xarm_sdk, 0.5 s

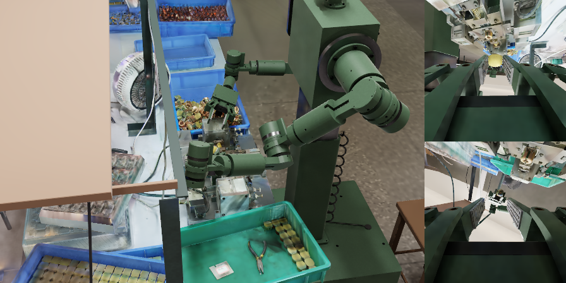R 368 -7 216, 32 94 6, -89 33 -32, 44. L 408 158 221, -27 -86 -43, 96 -28 -4, 29. Camera 616 1510 1346, -12 -77 -62, -99 15 0
right.set_servo_cartesian([367.7, -6.8, 215.7, -79.5, 71.0, -9.0])
right.set_gripper_position(443)
left.set_servo_cartesian([408.3, 158.5, 220.9, -174.7, 64.4, 78.2])
left.set_gripper_position(290)

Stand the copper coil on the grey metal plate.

right.set_servo_cartesian([361.9, -23.9, 213.7, -80.0, 71.1, -9.6])
right.set_gripper_position(461)
left.set_servo_cartesian([407.0, 235.5, 202.2, -179.8, 41.1, 68.6])
left.set_gripper_position(221)
